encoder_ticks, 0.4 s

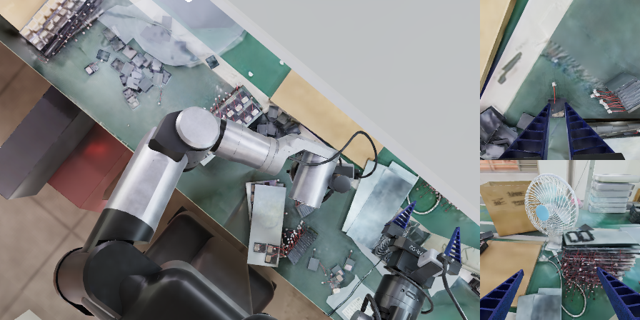R joints 10 -20 5 -136 -9 41 -81, 442 -221 240, 96 14 -25, 15 -99 2, 103. L joints -66 29 -73 -83 61 74 72, 352 32 24, 5 -7 -100, -80 -60 0, 22. Camera 264 170 1228, 1 0 -100, 64 -77 0
2160,1819,2100,503,1941,2512,1124,103,1293,2373,1217,1108,2745,2890,2865,22

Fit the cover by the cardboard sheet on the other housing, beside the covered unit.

2160,1819,2100,503,1941,2512,1124,103,1266,2393,1232,974,2751,2966,2763,11
